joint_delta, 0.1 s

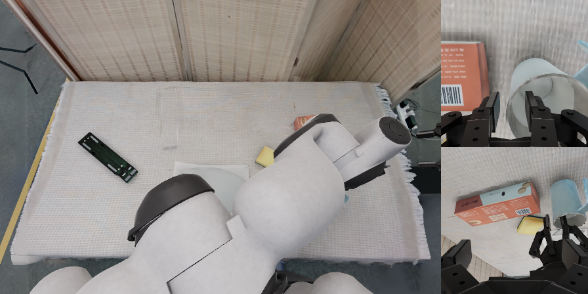R joints -63 17 13 -109 32 96 -1, 426 -547 243, 19 68 -71, -96 26 0, 85. L joints -58 41 1 -88 0 128 -18, 386 -341 100, 0 1 -100, -99 -11 0, 25. Camera 154 3 852, 40 1 -92, 3 -100 0

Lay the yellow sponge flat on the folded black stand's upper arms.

R500503500504500498501500 L499489501501501492499541
